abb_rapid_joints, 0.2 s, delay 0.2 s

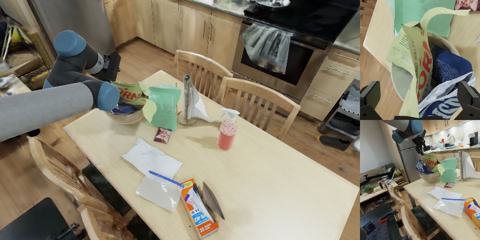R joints -164 -69 96 -148 -86 78, 643 344 366, 48 21 -85, -74 -43 -52, 85. Camera 298 -327 917, 49 45 -75, 67 -74 0
MoveAbsJ [-163.7,-69.5,96.3,-148.4,-86.3,78.0], vmax, fine, tool0;
g_MoveTo 85.0;

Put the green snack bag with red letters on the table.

MoveAbsJ [-162.2,-67.7,95.8,-150.7,-86.2,80.4], vmax, fine, tool0;
